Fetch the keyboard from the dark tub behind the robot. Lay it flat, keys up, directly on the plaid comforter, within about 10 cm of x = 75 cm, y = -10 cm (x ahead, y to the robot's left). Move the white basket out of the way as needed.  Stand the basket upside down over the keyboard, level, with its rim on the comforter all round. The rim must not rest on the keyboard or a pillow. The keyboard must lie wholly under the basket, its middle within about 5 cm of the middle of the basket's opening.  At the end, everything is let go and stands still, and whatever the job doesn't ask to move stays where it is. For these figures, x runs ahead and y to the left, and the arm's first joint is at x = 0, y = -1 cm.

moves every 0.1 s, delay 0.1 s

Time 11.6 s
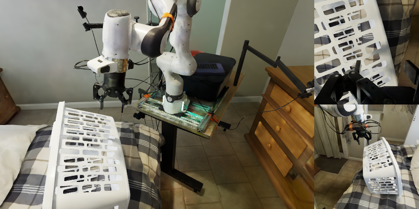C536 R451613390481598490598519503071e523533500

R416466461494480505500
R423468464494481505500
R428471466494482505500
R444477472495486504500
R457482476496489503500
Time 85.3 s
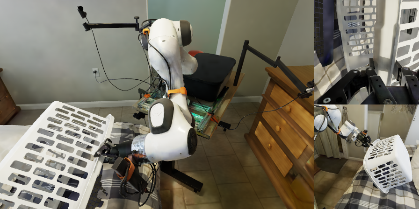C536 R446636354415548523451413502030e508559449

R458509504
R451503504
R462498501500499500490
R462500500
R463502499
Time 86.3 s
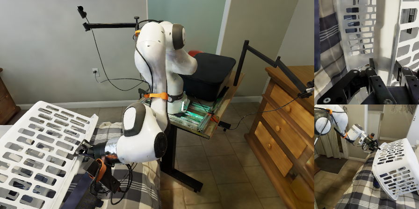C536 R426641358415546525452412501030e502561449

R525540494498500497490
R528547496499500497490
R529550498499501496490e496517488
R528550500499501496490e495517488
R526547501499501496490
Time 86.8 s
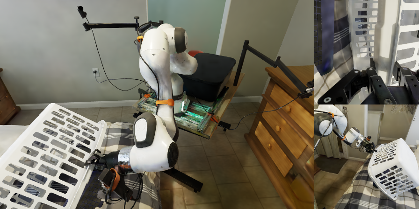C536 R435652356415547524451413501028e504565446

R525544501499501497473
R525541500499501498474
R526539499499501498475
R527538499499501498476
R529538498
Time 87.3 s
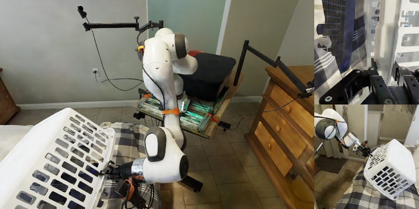C536 R445667356416549524450413501024e504570441

R531539497499501497490
R532541496499501496490
R533544496499501495490
R532548495499501493490
R530551495498501491490
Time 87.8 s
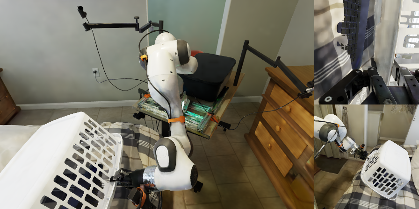C536 R453679357415547524451413500025e506576437

R528553494498502490490
R526554494498502489490
R524554493498502488490
R523554492498502487490
R520552493498502486490
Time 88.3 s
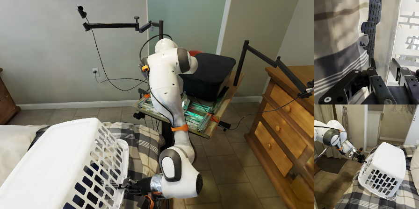C536 R460693357417550524448414500027e507584433

R519549493498502486490
R516546494498502486490
R515541495498502487490
R512533496498503488490
R511529496498503488490
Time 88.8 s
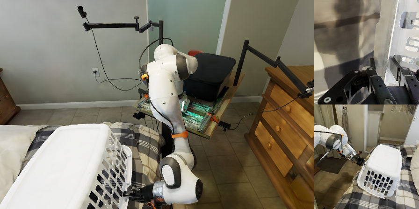C536 R463706356420555523443418500028e507591431

R510526496498503489490
R510525497499503489490
R509522498499503489490
R509522498499503489490
R509522498499503489490
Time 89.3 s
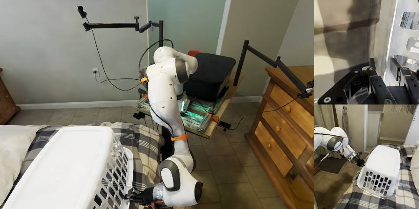C536 R464711356421557523441419500028e506594430

R509522498499503490490
R509521498499503490490
R509520498499503490490
R508517498499502490527
R508514498499502491527
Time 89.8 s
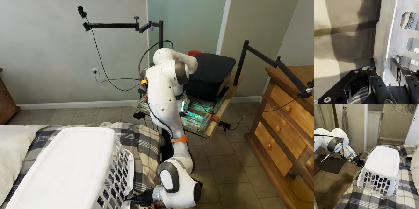C536 R464714356422559523440420500028e506596430

R508512497499502491527
R507509498499503492521
R507508497499502492512
R506507498499502493500
R504506499499501495500
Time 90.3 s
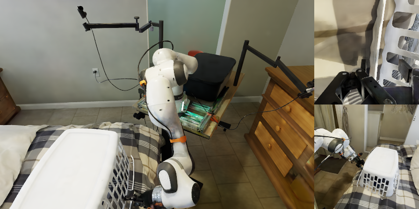C536 R466716355426563523436423502055e505596430

R502505500
R502503500
R502502501
R502501500
R502501501
R501501501
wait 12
R502501500
R504500500
R509500498
R513499497
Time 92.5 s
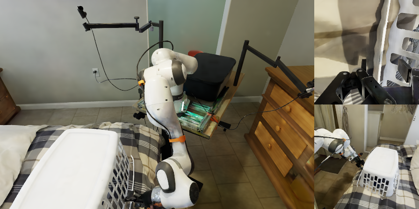C536 R467717355428566523433426502054e504596430

R516497495
R516491492
R515486489499502502500
R514483489499503502500
R513476489499504502500
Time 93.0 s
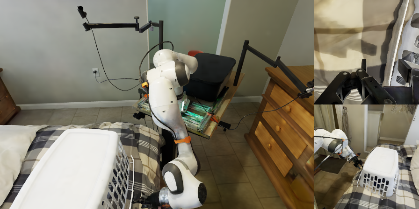C536 R475719354428566522432427500054e507597429

R512471490499504502500
R510459491499503502500
R508449492499503502500
R506436493500502502500
R505428494500502502500
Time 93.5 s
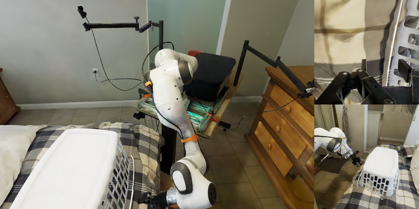C536 R482713351429566523432427502054e510595429

R504428497
R503433500
R500445503
R498456505
R495468506
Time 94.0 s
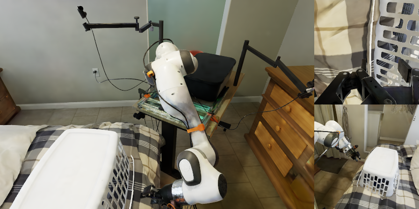C536 R486695348429567523432427503054e512586431

R494476506
R493480506
R493481506
R493481505
R493480505
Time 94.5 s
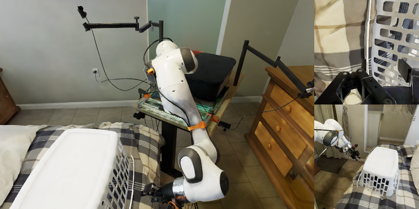C536 R486692348429566523432426503054e512584432

R494482503
R496488503
R497494502
R498500502
R500503501
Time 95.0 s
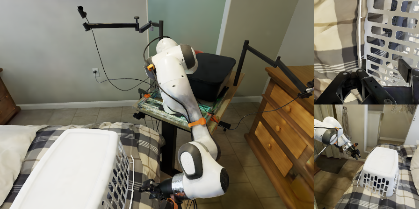C536 R484687349428565524434425503054e512581433

R501504500
R501503499
R501502498
R501502497
R501502497
R500502497
R500502497
R500502498
R500502498
R500502498
R500502497
R500502497
R500502498
R500502498
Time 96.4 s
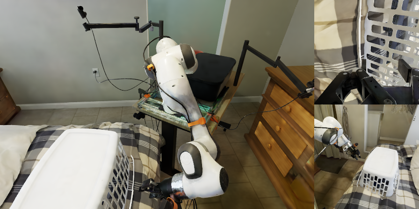C536 R484687350428565524433425502054e512581433

R500502499
hold
hold
hold
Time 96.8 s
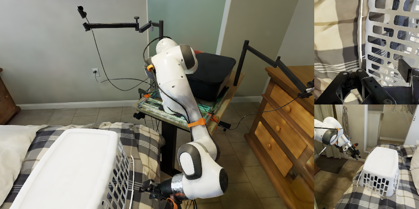C536 R484688349428565524433426502054e512582433

done
